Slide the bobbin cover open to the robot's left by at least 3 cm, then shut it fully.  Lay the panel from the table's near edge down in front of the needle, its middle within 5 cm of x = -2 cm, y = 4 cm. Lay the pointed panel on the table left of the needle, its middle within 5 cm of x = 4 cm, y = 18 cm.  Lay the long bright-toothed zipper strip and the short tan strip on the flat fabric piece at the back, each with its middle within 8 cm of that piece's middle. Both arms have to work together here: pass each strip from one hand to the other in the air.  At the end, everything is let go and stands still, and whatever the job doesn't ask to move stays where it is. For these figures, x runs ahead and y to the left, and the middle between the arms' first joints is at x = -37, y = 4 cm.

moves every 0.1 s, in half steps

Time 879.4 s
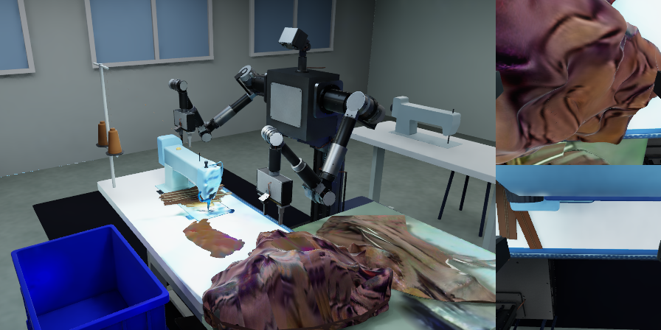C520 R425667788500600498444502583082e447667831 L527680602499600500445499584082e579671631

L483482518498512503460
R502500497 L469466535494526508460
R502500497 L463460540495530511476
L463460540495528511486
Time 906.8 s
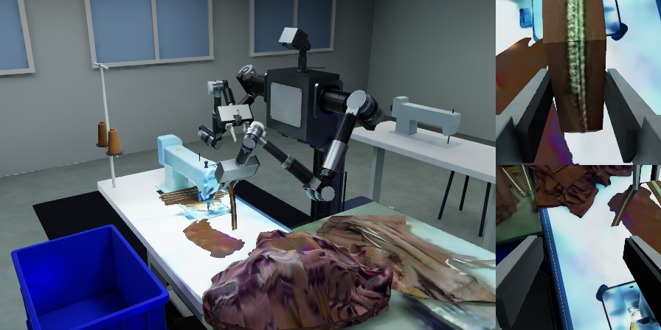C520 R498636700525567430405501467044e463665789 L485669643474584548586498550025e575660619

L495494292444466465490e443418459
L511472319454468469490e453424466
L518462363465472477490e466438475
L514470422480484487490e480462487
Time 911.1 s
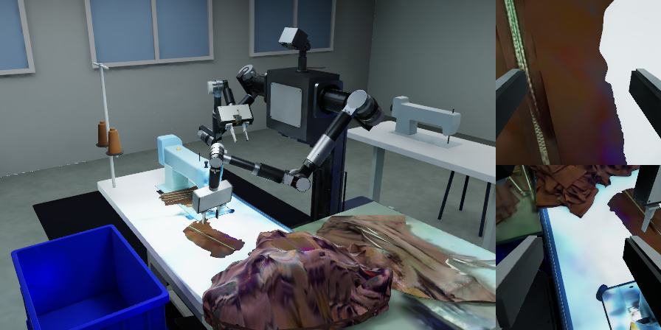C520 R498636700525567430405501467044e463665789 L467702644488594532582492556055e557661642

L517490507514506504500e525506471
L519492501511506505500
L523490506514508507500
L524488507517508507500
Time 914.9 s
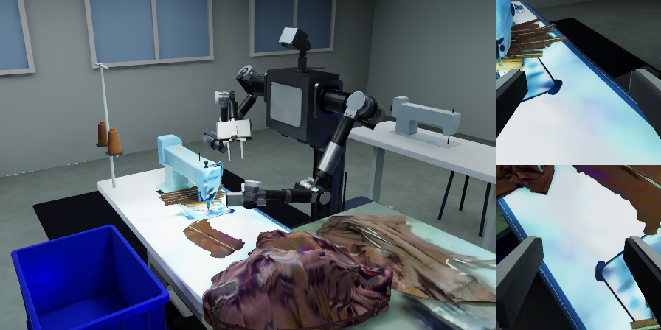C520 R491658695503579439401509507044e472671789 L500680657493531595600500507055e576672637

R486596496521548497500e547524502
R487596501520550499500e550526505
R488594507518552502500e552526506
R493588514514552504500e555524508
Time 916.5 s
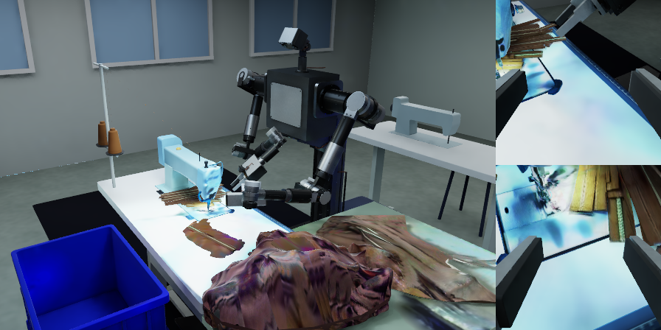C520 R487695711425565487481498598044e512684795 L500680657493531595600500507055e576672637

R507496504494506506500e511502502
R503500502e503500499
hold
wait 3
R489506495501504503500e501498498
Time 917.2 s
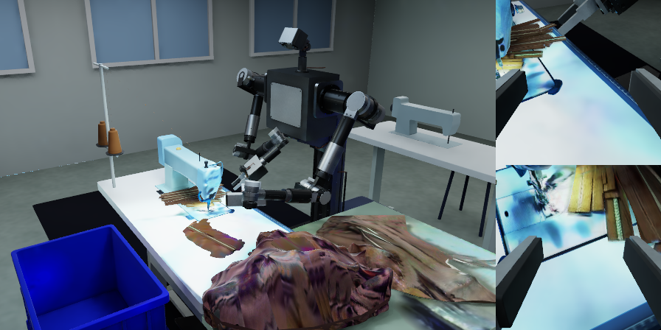C520 R488695712424563488484499599044e513684795 L500680657493531595600500507055e576672637

R457524485498512513500e502498494
R424544480498520525500e502498494
R406556482499522531500e504496491
R408556486500516532500e506496492
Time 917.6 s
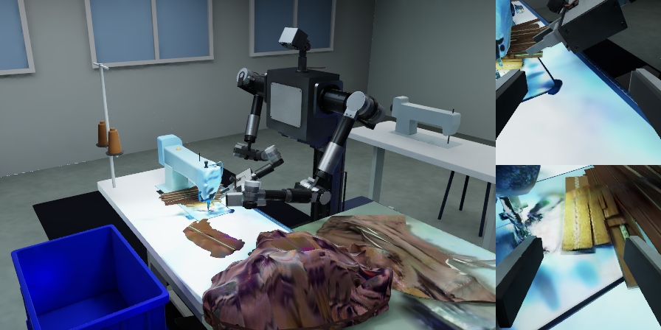C520 R471705708412547498497500600044e513683794 L500680657493531595600500507055e576672637

R423550492503510528500e504496493
R456532497502506518500e502498494
R484512499501502506500e499498497
hold
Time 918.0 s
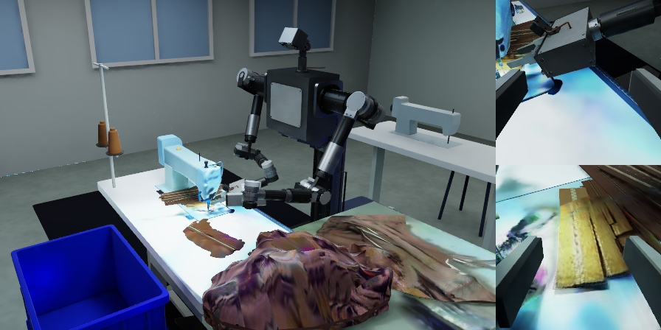C520 R463710707407537501501499600044e514683793 L500680657493531595600500507055e576672637

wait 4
R497502501
R497504501
R498504499499498502500
R498504499e516504508
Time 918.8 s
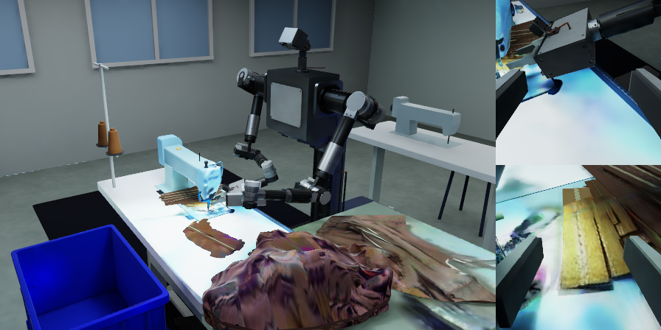C520 R462710706407536500500500600044e514683793 L500680657493531595600500507055e576672637

R497504501e519502508
R499506502
R497506501
R497506501500498500500
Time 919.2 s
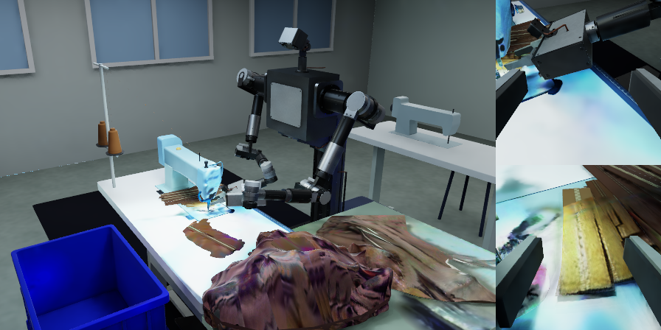C520 R461711706407536500500500600044e515683794 L500680657493531595600500507055e576672637

hold
R500504500
R500504500
R500504500
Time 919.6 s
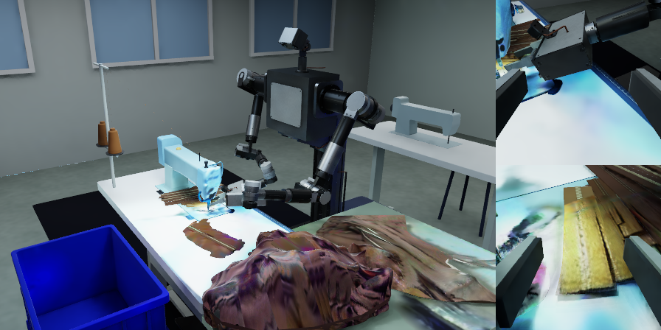C520 R461712706407536499499500600044e516683794 L500680657493531595600500507055e576672637

Re513500502
R500504500e515500503
R502506501
R502504501
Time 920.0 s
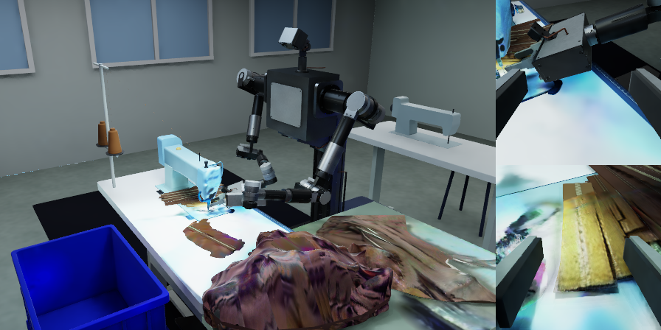C520 R461713707407536499499499600044e517683795 L500680657493531595600500507055e576672637

hold
R500504500
R500506500
R500506500
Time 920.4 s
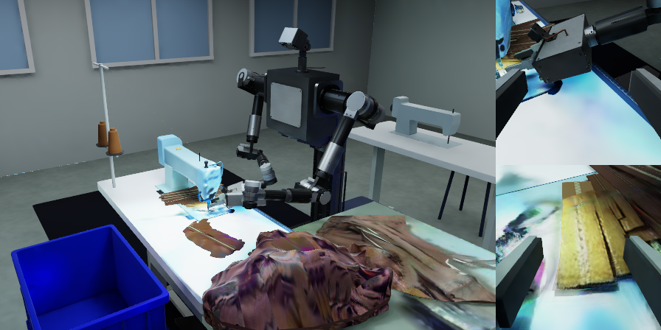C520 R461713707407536499499499600044e517683795 L500680657493531595600500507055e576672637

R500500500
R500500500
hold
hold
R500502500500500500460
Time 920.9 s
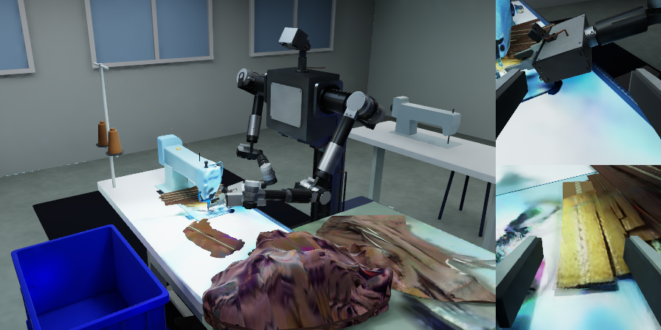C520 R461713706407536499499499600038e517683795 L500680657493531595600500507055e576672637

R500502500500500500460
R500502500500500500470
R500500500500500500470
R500500500500500500470
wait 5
R503494499
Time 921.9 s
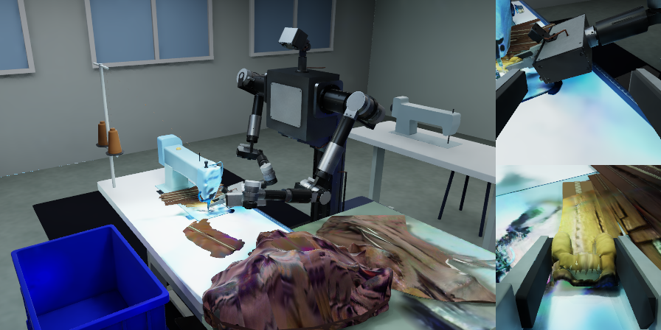C520 R461713706407536499499500600031e517683795 L500680657493531595600500507055e576672637

R504486501
R513486502
R522488500
R524490500501498498490
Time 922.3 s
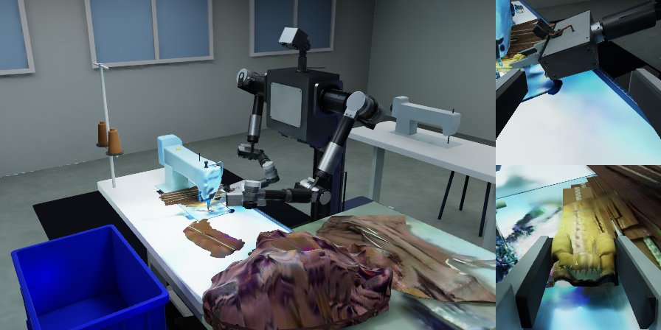C520 R464711706407537499499500600031e519683795 L500680657493531595600500507055e576672637

R526488498
R526488501501500498490
R519490501
R546470500501496488490
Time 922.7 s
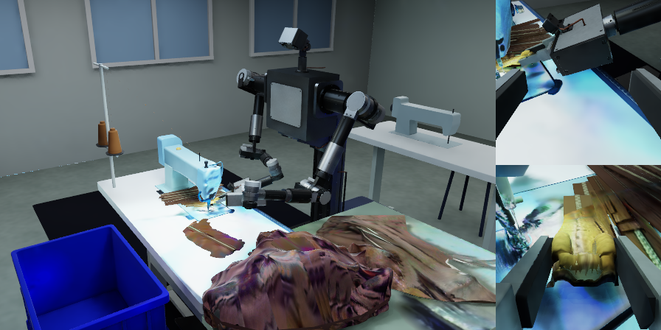C520 R470708706408539498498499600031e522683794 L500680657493531595600500507055e576672637

R579450500501492481490
R578432495501488477490
R565426496503482473490
R543424490501476477490
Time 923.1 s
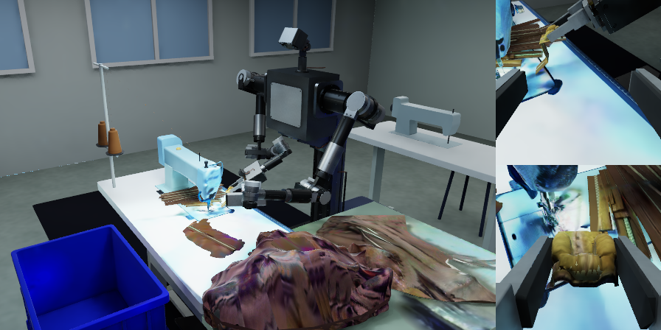C520 R485693705417555489486498599031e528682795 L500680657493531595600500507055e576672637

R524428485502472479490
R513440480499470487490
R512454475497466493490e455508499
R509462472498464499490e440510503
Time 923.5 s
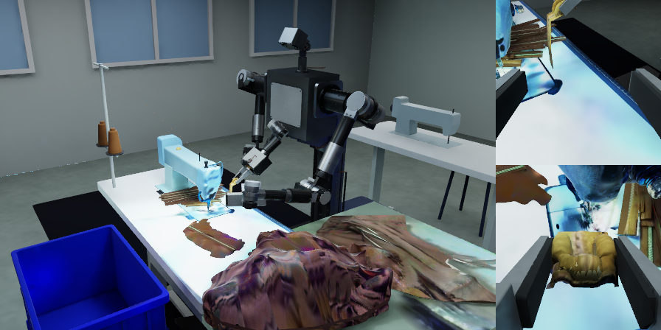C520 R490682700429563470461500592031e525683795 L500680657493531595600500507055e576672637

R502466468495466504490
R507472468495466504490
R506474470497464505490
R506474470498464503490e440506508
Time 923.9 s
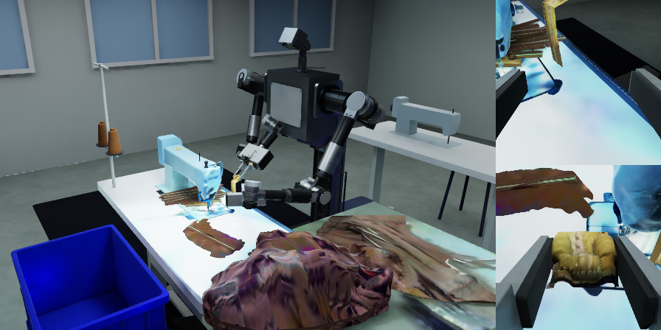C520 R493676693439561449437502578031e515685797 L500680657493531595600500507055e576672637

R505474472496466502490e435502504
R501470469495466504490
R503472471497466505490
R506474470497466505490
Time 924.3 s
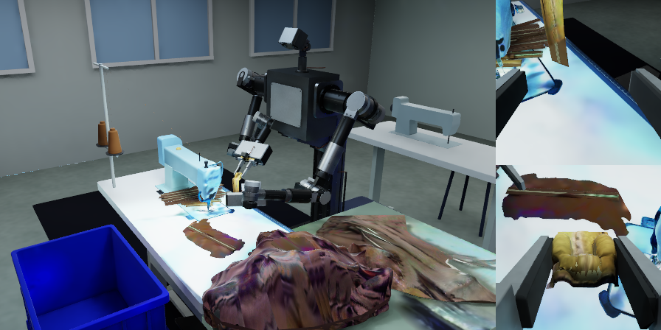C520 R495670686454558433418503557031e503685799 L500680657493531595600500507055e576672637

R505474472495464504490e430492504
R503472471495464504490e423488504
R498472470497466505490
R503474471497466505490
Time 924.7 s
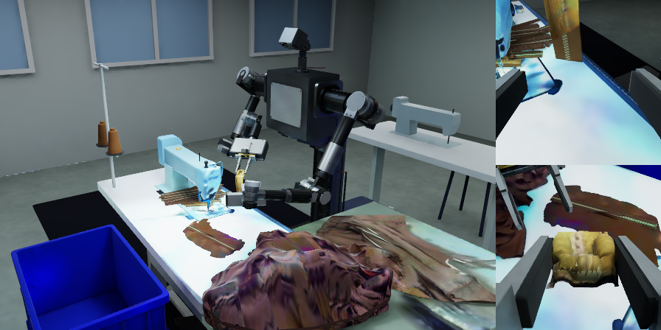C520 R497664679475555420405503532031e489682799 L500680657493531595600500507055e576672637

R503474471497466505490
R503474471497466505490
R502474468495466504490
R501474469496466502490
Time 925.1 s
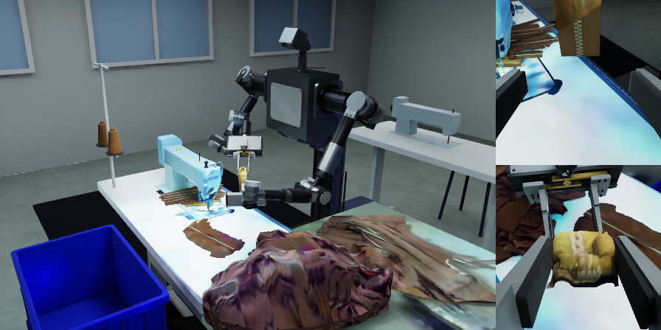C520 R500659672497552415400501504031e478678799 L500680657493531595600500507055e576672637

R502476472498466503490
R500486483498482503490
R495498497
hold
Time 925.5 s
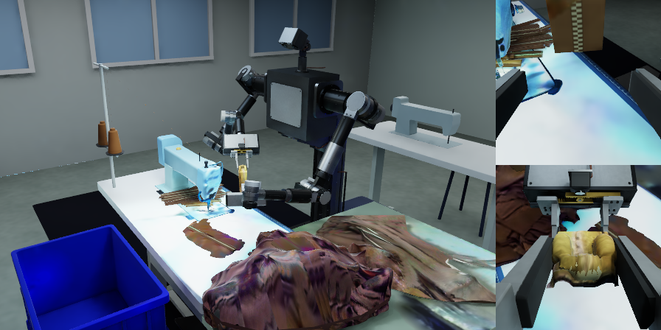C520 R499656669506551414400500493031e471675798 L500680657493531595600500507055e576672637

hold
hold
hold
hold
L499496512502500497500
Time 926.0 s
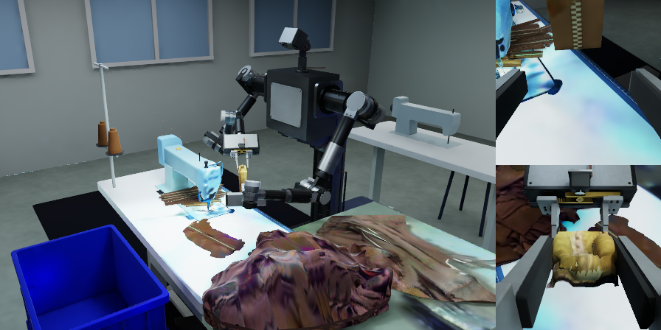C520 R499656669506551414400500493031e471675798 L500680657493531595600499507055e576672637

L499492523502500494500
L497492527502502494500
L497492527502502494500
L498490528501500496500
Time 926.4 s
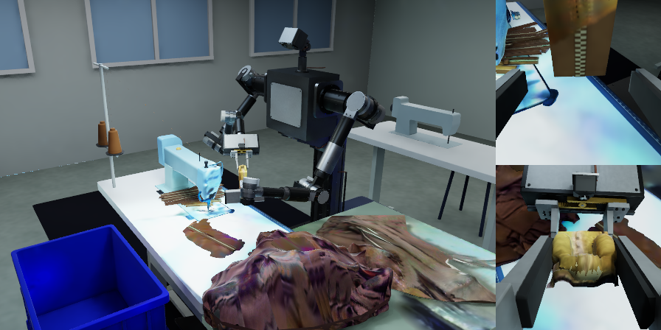C520 R499656669506551414400500493031e471675798 L500678662495530595600495507055e574673640

L498490528501500496500
L499492523502500494500
L499496512499500497460
L501500503500500500460
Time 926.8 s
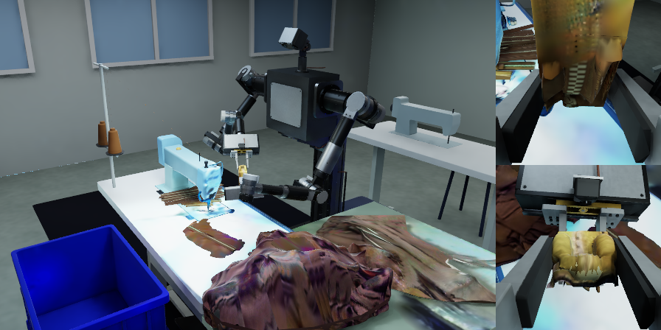C520 R499656669506551414400500493031e471675798 L500677666496530595599492507032e574674643

L500500500500500500469
L500500500500500500470
L500500500500500500470
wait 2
L501498488488502499490
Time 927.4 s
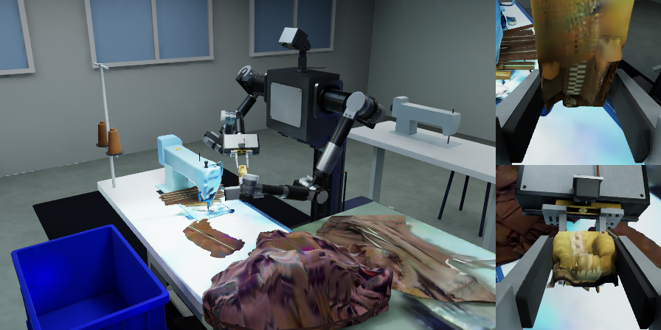C520 R499656669506551414400500493031e471675798 L500677666496531595599492507031e574673642

L501498477477502499490
L501496474477502499490
L501494474477502499490
L501492474475502498490
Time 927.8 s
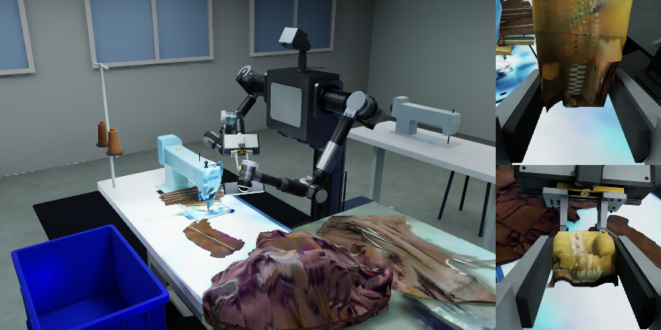C520 R499656669506551414400500493031e471675798 L500676661498548588599492507031e572670638

L500490476477502499490
L499484473472502498490
L500480468465504498490
L499474473464504500490
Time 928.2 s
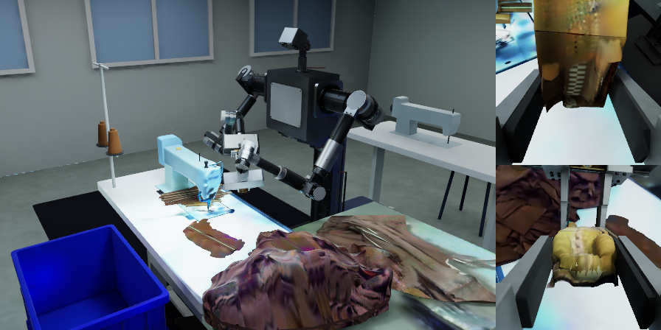C520 R499656669506551414400500493031e471675798 L500673654501567574599491506031e569665632

L500470476465502498490
L496468481465504498490
L496466485462504499490
L497464491462502499490
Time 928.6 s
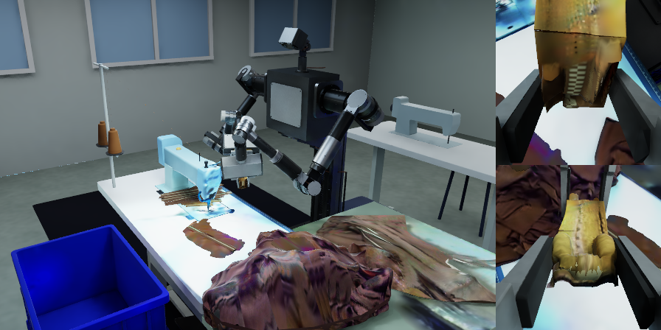C520 R499656669506551414400499493031e471675798 L500666650504585553599491507031e564658628

L496464495465504498490
L496464499465504498490
L495466504465504498490
L495468511465504498490
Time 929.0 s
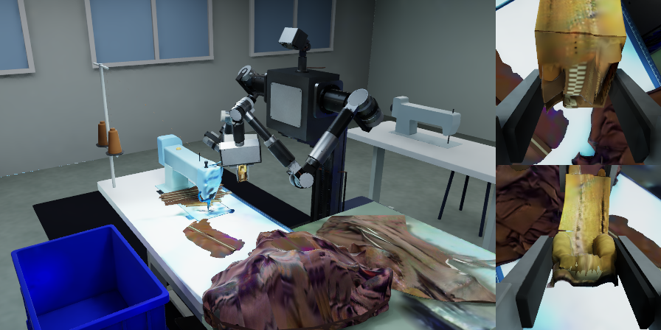C520 R499656669506551414400499493031e471675798 L500659650507596528599491507031e556650627

L496468514464504500490
L495472518464504500490
L494476520463504497490
L497486512479504498490e482470495
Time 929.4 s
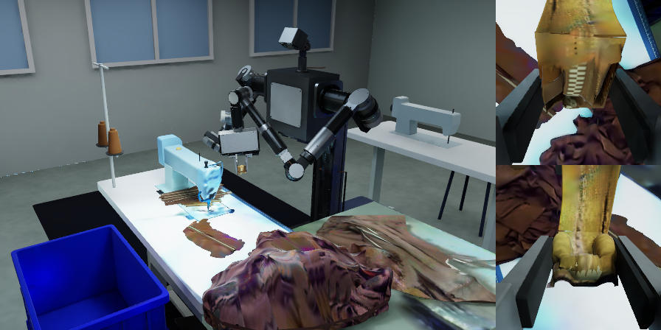C520 R499656669505551414400499493031e471675798 L499654654509600503599491506031e549643629

L499496504e500486486
hold
hold
hold
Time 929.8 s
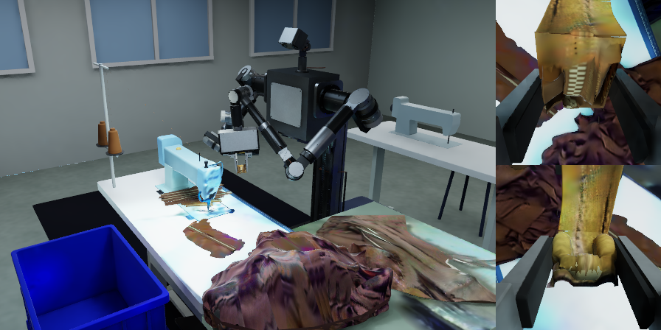C520 R499656669505551414400499493031e471675798 L499653654509600502599491506031e549642628

R500500500500500500520
R500500500500500500520
R500500500500500500509
hold
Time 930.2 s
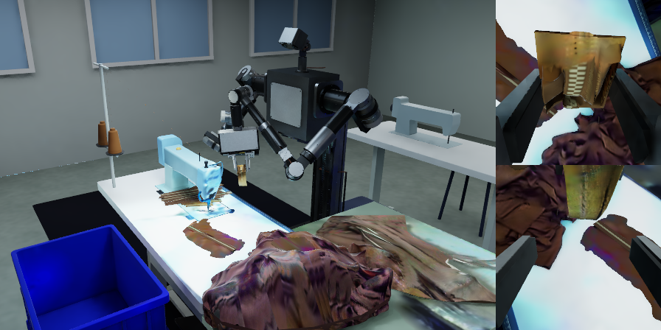C520 R499656669505551414400499493051e471675798 L499653654509600502599491506031e549642628

hold
hold
hold
R498470532
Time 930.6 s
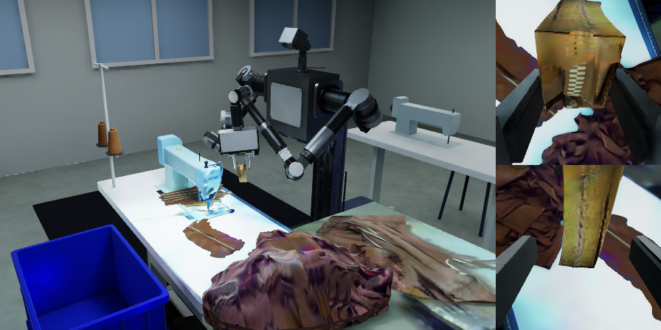C520 R499655670506551414400500493051e471675798 L499653654509600502599491506031e549642628

R496440567
R497458541
R496488507
hold
